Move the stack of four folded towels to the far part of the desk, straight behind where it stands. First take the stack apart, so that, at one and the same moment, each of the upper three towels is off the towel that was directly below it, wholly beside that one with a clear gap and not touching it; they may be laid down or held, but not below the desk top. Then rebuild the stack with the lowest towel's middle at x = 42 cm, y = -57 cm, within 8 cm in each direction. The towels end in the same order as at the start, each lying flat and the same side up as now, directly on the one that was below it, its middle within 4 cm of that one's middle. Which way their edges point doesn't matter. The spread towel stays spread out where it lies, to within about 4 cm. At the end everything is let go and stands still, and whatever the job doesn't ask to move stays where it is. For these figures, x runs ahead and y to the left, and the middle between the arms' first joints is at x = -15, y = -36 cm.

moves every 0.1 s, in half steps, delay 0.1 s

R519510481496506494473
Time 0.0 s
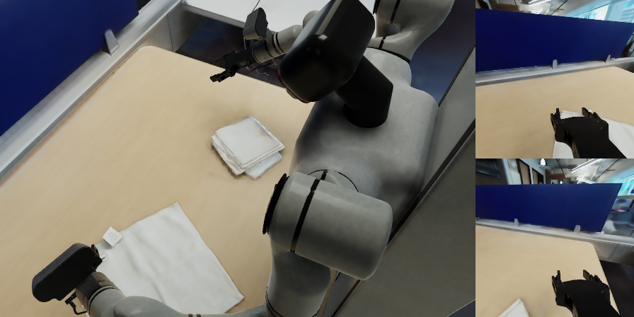C553 R484685473419557517519496598064e580650415 L414688328440557556567499574065e516650285

R536518464491512488473
R547528451483522477483
R551530449478534467500e501504478
R545526451478536463500e486502503
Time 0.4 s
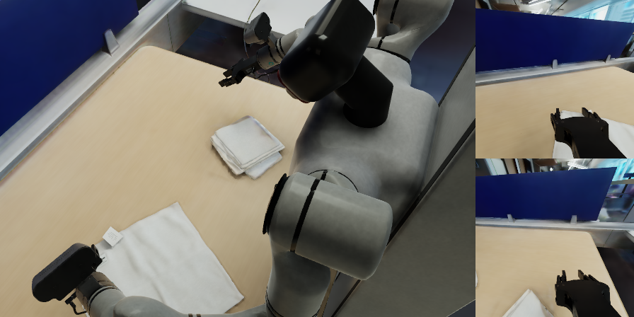C553 R491689465430568522533504594038e579651410 L414688328440557556567499574065e516650285

R548522467480534461500
R540516468478534461500
R530514458476534463500
R532516458476534463500e437486551
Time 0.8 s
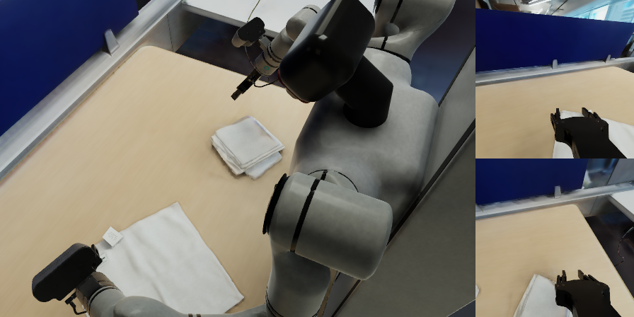C553 R503695456463590522562506578038e570651414 L414688328440557556567499574065e516650285

R538518456476534463500e447482553
R550518459482528467500
R551522447483526473500
R543522450489514485500
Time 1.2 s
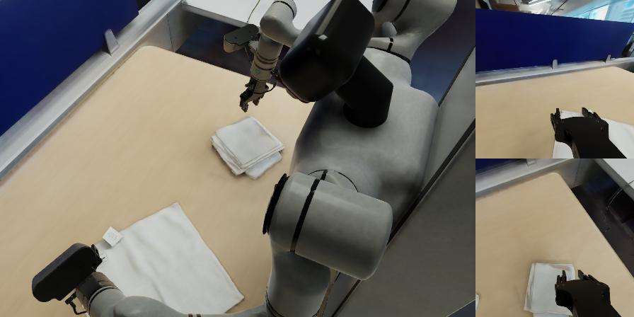C553 R513699446489599513580501560038e561649419 L414688328440557556567499574065e516650285

R532516462496502494500e532506500
R525512477e539502516
R520508493
R508502498
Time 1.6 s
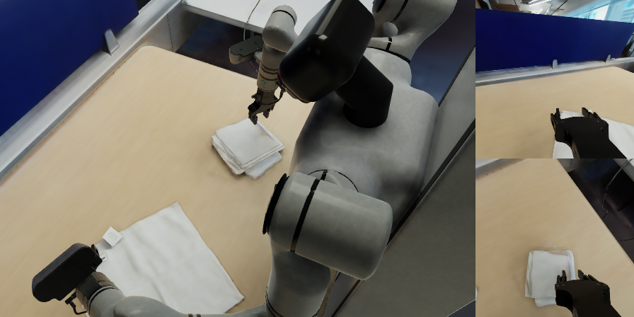C553 R517702441492599511581500559038e564649418 L414688328440557556567499574065e516650285

hold
hold
hold
R506518494
R511534489
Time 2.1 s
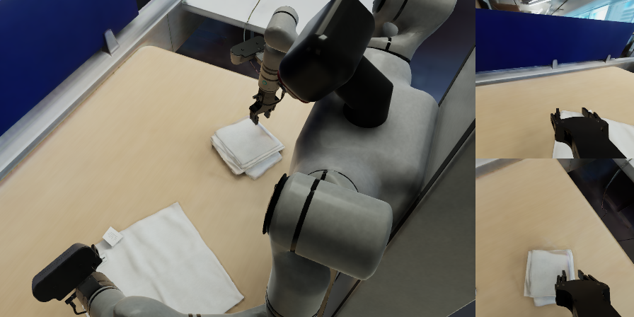C553 R517703440492599511581500559038e566650418 L414688328440557556567499574065e516650285

R512540491500498500500
R506540496e537498516
R504532498e532494530
R506520508
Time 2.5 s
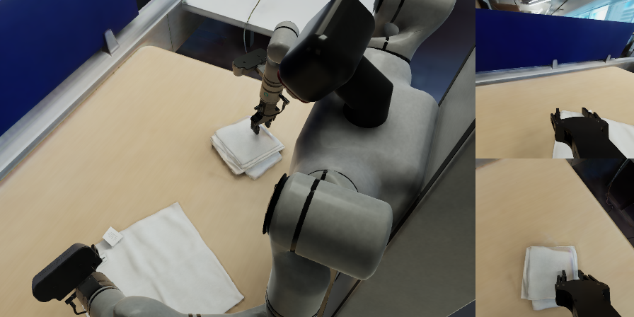C553 R519711438491599511580500560038e571650417 L414688328440557556567499574065e516650285

R502510506
R502504502
hold
hold
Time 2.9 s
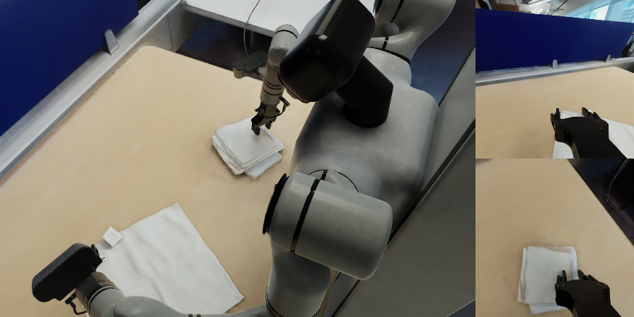C553 R519712439491599511580500560037e573650419 L414688328440557556567499574065e516650285

hold
hold
R502502502500500500463
R502502502500500500463
R502500502500500498476
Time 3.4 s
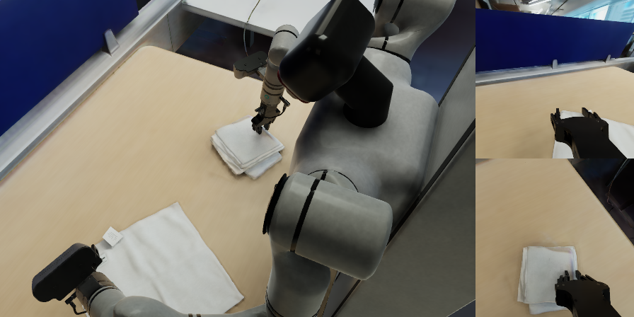C553 R519712439492599511580500560010e573650419 L414688328440557556567499574065e516650285

R498498500500498500491
R496498500500498502491
R496498500500500502491
hold
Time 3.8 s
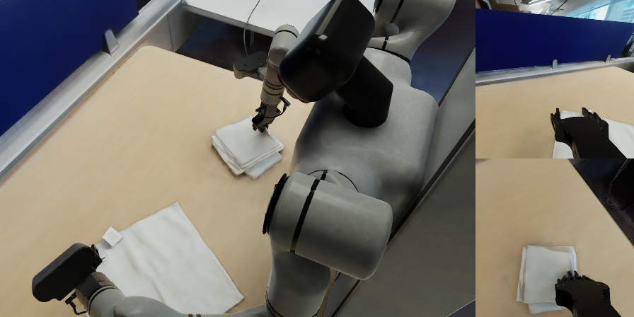C553 R519712439491599511580500560009e573650419 L414688328440557556567499574065e516650285

hold
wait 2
R491480519
R480460539
R464444568502494500491e463466586
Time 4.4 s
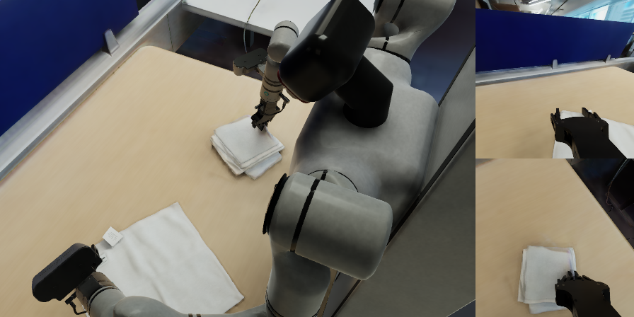C553 R517708443491599511580501559009e571647424 L414688328439557556567499574065e516650285

R454436585502490502491e459450600
R448442609510474507491
R446458609513458511491
R452480615513456515492
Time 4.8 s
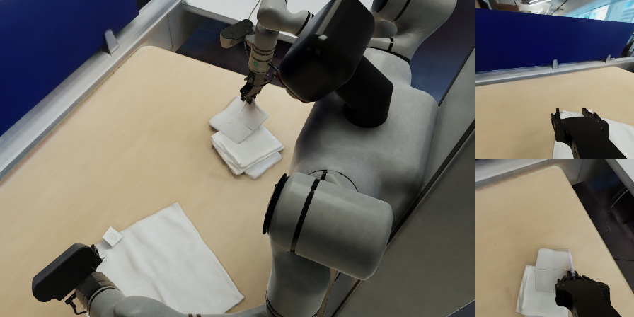C553 R507698461485598512567501574009e566639439 L414688328439557556567499574065e516650285

R458496620513456515491
R485518623511468509491
R501530624506480508492
R508540614502492504492
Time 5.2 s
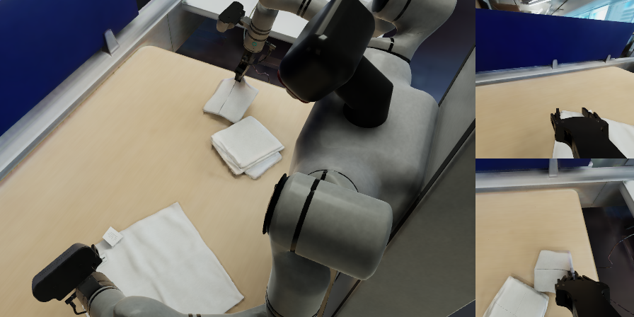C553 R502701486473596513544500590009e567632448 L414688328439557556567499574065e516650285

R512546604
R506550574
R501552552
R493542524
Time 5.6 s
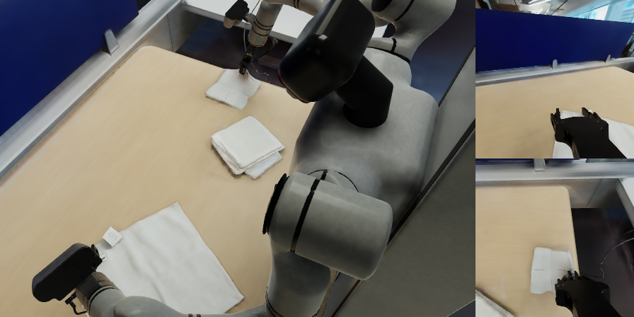C553 R505713502473595513544500590009e562627452 L414688328439557556567499574065e516650285

R493528510
R492514502
R496506498
R494500498
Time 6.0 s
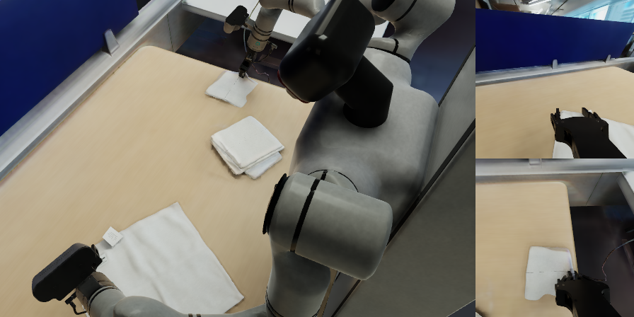C553 R505716504473595514545500589009e558625452 L414688328439557556567499574065e516650285

R496500498
hold
hold
R498496498500500500529
R498492500500500500529
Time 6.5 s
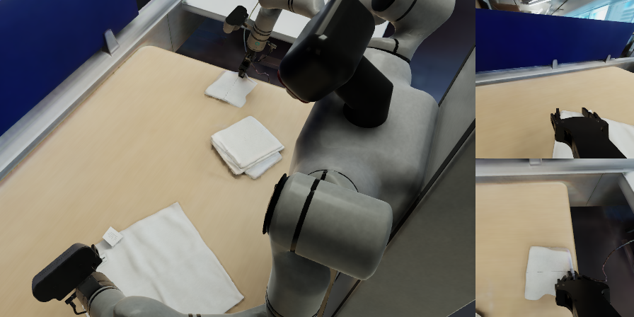C553 R504716504472595514545500589015e559626452 L414688328439557556567499574065e516650285

R505476490500500500522
R513458479500500500505
R525458443500508496500
R539466410498518492500
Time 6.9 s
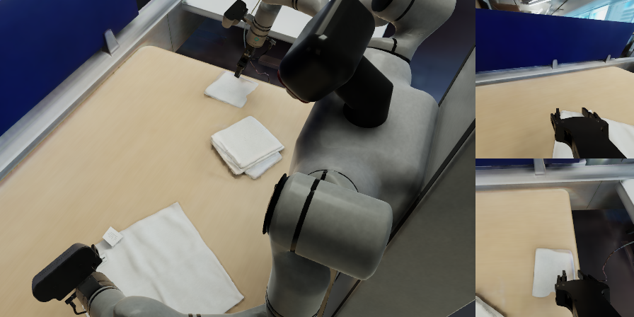C553 R503709500471595514547501588036e564628451 L414688328439557556567499574065e516650285

R542488382496524492500
R546500379493536490500
R541508374493538490500
R537506376493538490500
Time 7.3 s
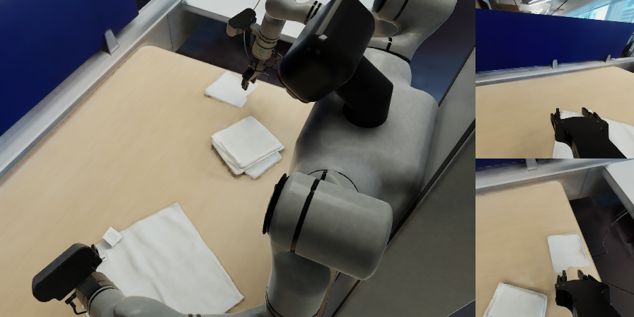C553 R511705474481597517569501573036e573639440 L414688328439557556567499574065e516650285

R537508372494532492500
R535506374496524494500
R532514388496512496500
R527520400e532514460
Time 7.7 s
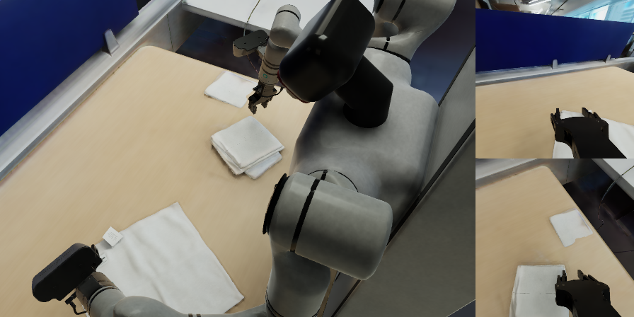C553 R517706449487598517580500560036e575646428 L414688328439557556567499574065e516650285

R523532435e535504482
R516540467
R512534491
R506526496e515490519
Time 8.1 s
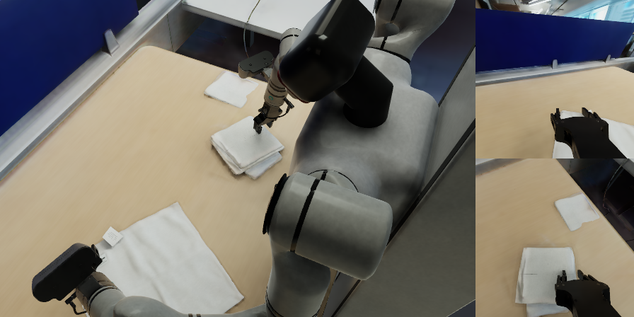C553 R520713439487598516580501559036e580648424 L414688328439557556567499574065e516650285

R504512502e509490526
R506504504
R506502502
R506502502
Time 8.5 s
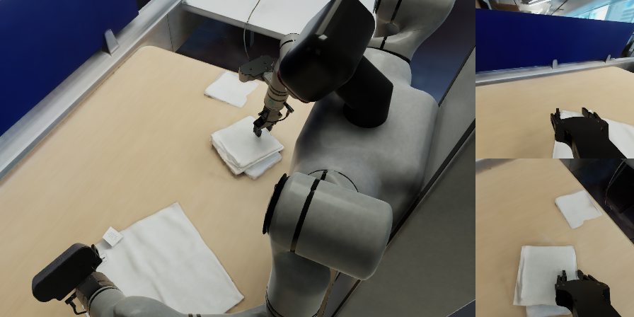C553 R520714439487598516581501559037e581647425 L414688328439557556567499574065e516650285

R506502502
R506502502
R506502502
R506502502
R504502502
R504502502
R504502502
R504502502
R504502502
R504502502
R504502502
R504502502
R504502502
R504502502500500500463
R504502502500500500463
R502500500500500500477
R496498498500500500492
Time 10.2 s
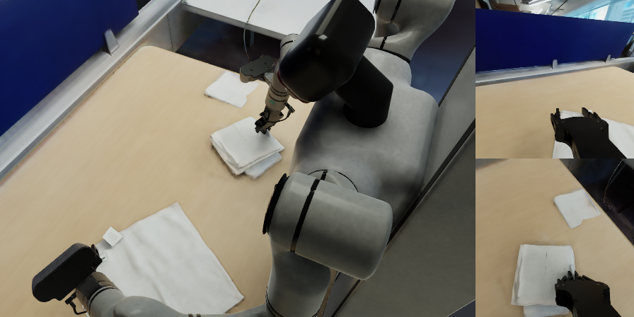C553 R521714439488598516581500559009e581647425 L414688328439557556567499574065e516650285

R496498498500500500492
R496498498500500502492
hold
hold
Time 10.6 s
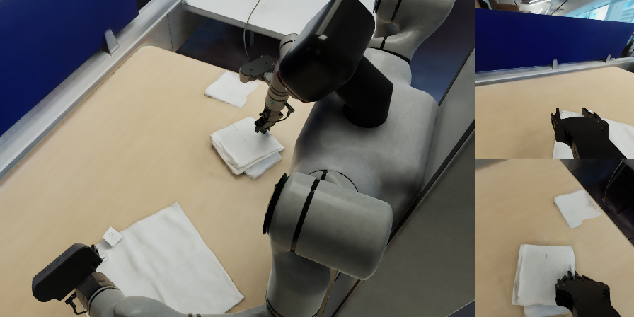C553 R521714439488598516581500559009e581647426 L414688328439557556567499574065e516650285

hold
hold
R507470512
R515442521
R529418547502492500492
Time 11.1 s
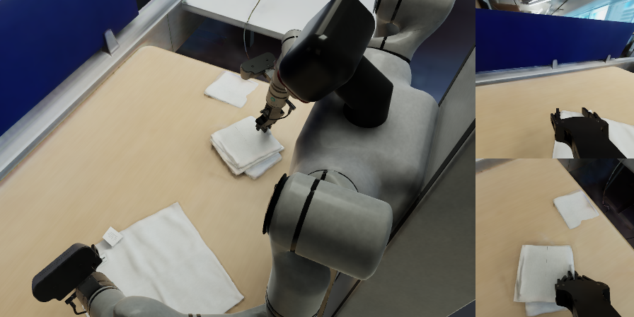C553 R522708441487598516581501558009e583645429 L414688328439557556567499574065e516650285

R541408558502484500492e524454575
R556440581504472498492e566440571
R565474595502458498492
R578508608502460498492
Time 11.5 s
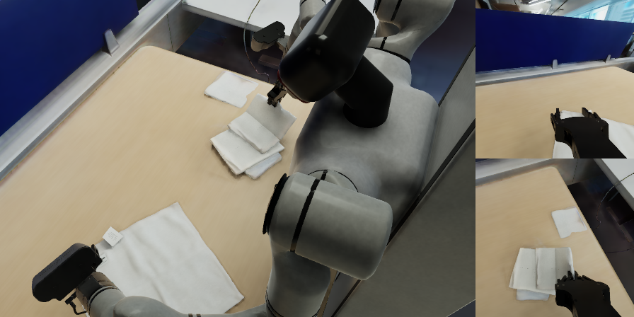C553 R531696455484598513566501575009e591636439 L414688328439557556567499574065e516650285

R578528612502462498492
R576544606500482498492
R567552601
R548562570
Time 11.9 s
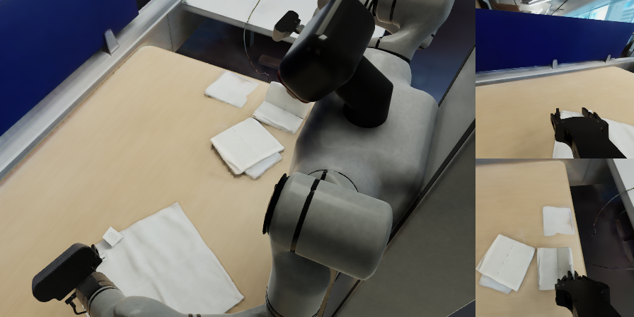C553 R544703475483598511551500586009e604627441 L414688328439557556567499574065e516650285

R528564545
R511554517
R500540506
R494518500
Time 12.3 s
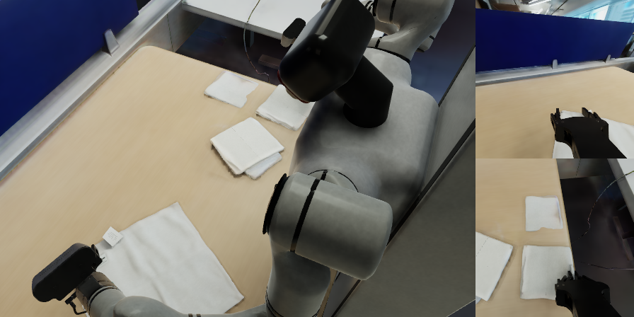C553 R550716483483598511552500585009e604629440 L414688328439557556567499574065e516650285

R496504500
hold
R496498502
hold
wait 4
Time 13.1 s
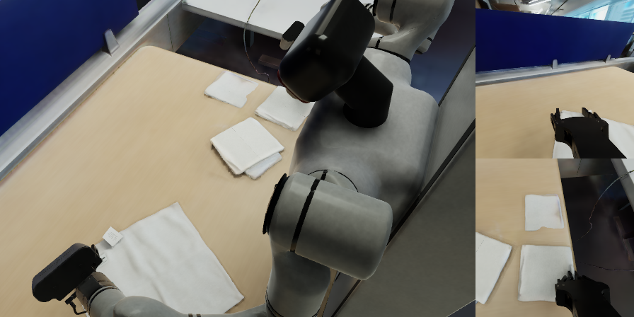C553 R550717483483598511552500585009e603629439 L414688328439557556567499574065e516650285

R500496502500500500529
R500492500500500500529
R493476488500500500522
R487464475500502500506
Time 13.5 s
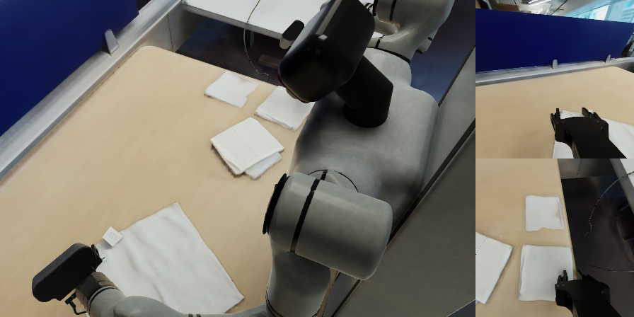C553 R548714482482598511552500585036e603630439 L414688328439557556567499574065e516650285

R471464447504512502500
R456468422506524504500
R442486397506532508500
R438496397509542512500
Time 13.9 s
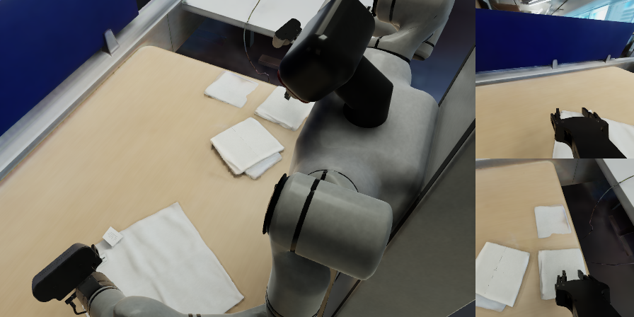C553 R539708468481596519566498575037e602635432 L414688328439557556567499574065e516650285

R436502393509540512500
R434502395507536510500
R439510407502520506500
R444516419500506504500
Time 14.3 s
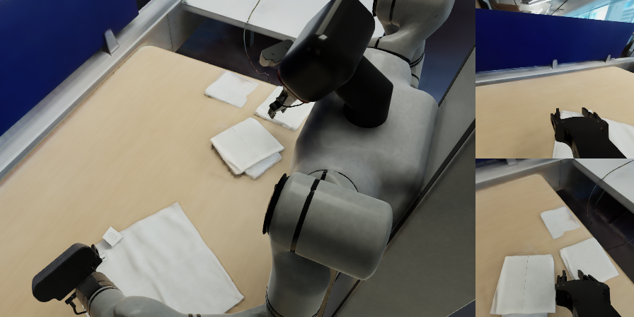C553 R526709448481594528582500557037e593645421 L414688328439557556567499574065e516650285

R465528448e477488561
R485534481e485482565
R498528500
R500520502
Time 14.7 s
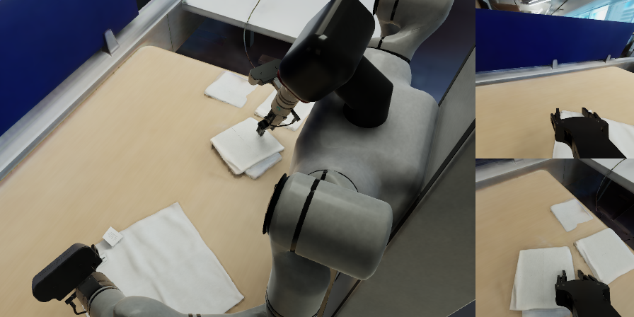C553 R521715440480594528583501556037e589645426 L414688328439557556567499574065e516650285

R500512502e495494518
R504506500e495494518
R506504500
R506504500
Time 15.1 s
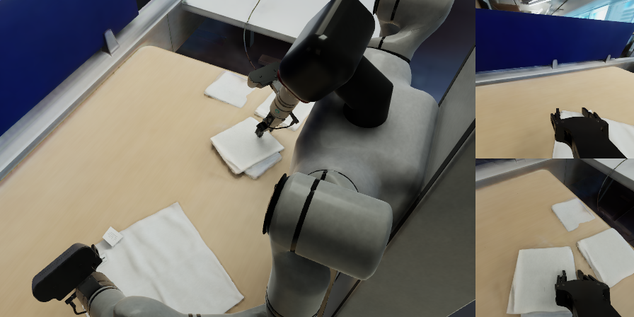C553 R521716440480594528583501556037e588644428 L414688328439557556567499574065e516650285

R506504500
R506504500
R506504500
R506504500
R506504500
R506504500
R506504500
R506504500
R506504500
R506504500500500498463
R506504500500500498463
R506502500500500498476
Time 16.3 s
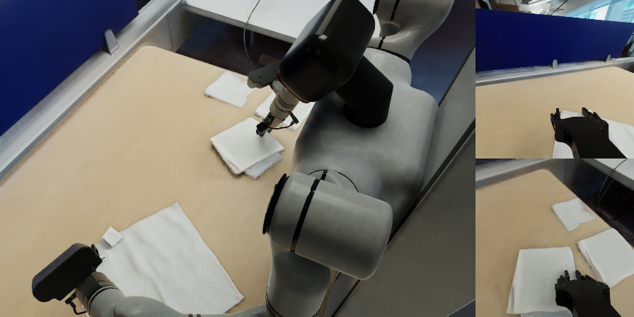C553 R521716440480594528583501556009e588644428 L414688328439557556567499574065e516650285

R502500500500500498492
R502500500500500500492
R500500500500500500492
R500500500
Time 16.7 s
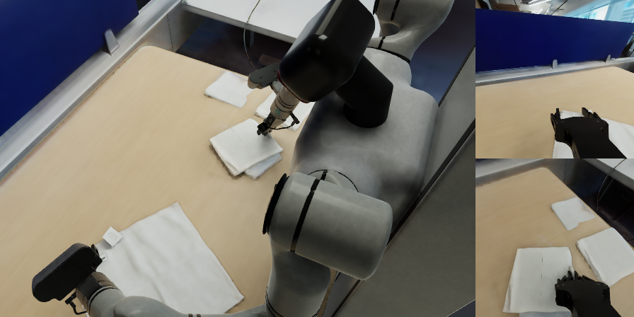C553 R522716440481594528583500556009e588644428 L414688328439557556567499574065e516650285

hold
hold
hold
R489476513
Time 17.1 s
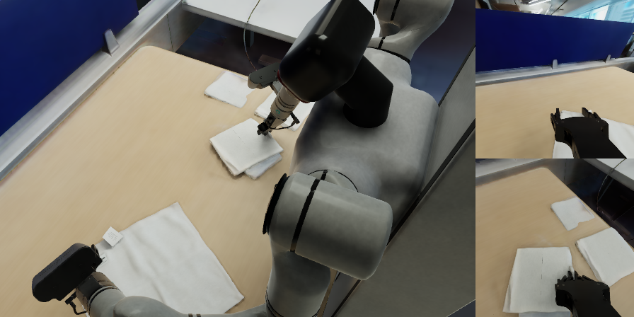C553 R522716440481594528583500556009e587644430 L414688328439557556567499574065e516650285

R479452527
R461426550
R453414565502496500492e442460579
R440418577502480502492e453444589
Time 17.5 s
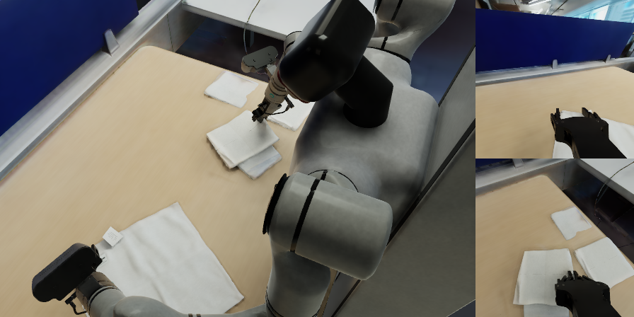C553 R515703448481594527583500556009e581640438 L414688328439557556567499574065e516650285

R437426590502466500492
R437448601502462502492
R436464608502456502492
R462488618500460500492
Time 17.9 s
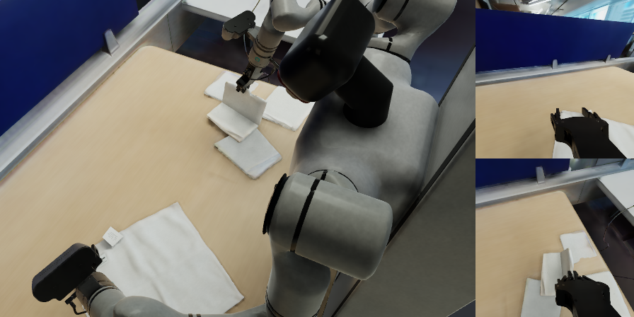C553 R502693468474594521562499579009e575628452 L414688328439557556567499574065e516650285

R481500625500466502492
R511518626500482502492
R523526621500494504492
R526544607
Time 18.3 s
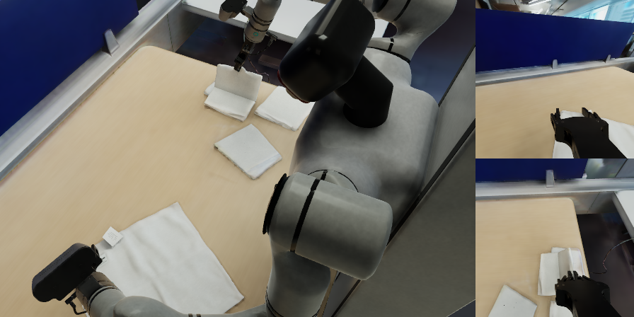C553 R503697493470594515546500589009e573620457 L414688328439557556567499574065e516650285

R519554595
R507562560
R498562530
R490550509
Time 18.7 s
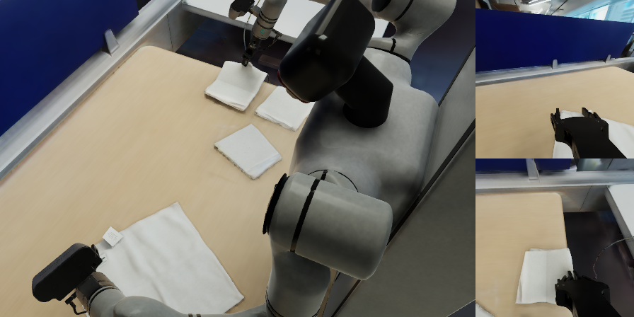C553 R507710508470594516546499589009e567620457 L414688328439557556567499574065e516650285

R492534502
R490516501
R494504500
R494498500
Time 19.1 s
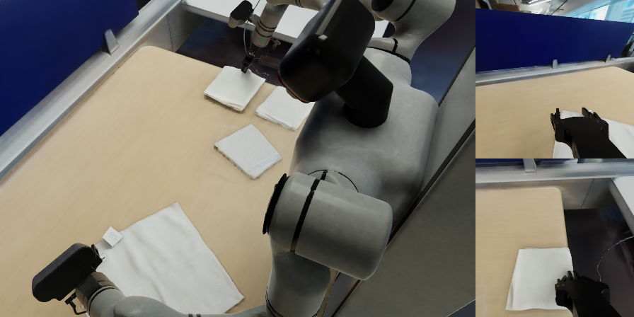C553 R506714508470594516547500588009e563621456 L414688328439557556567499574065e516650285

R496498500
R496498500
R496498500
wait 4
R500496500500500500529
R500492500500500500529
